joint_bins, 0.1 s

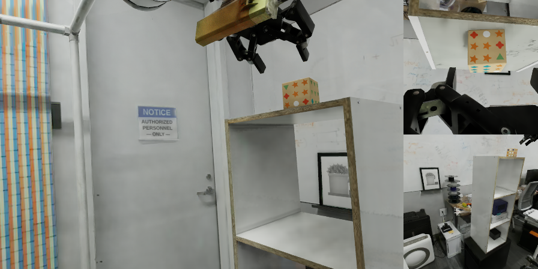R joints 25 -30 -37 -126 2 149 -27, 579 -150 381, 75 12 -65, -16 99 0, 87. Camera 151 -453 237, 58 81 4, 81 -58 -7

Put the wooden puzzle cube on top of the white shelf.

done
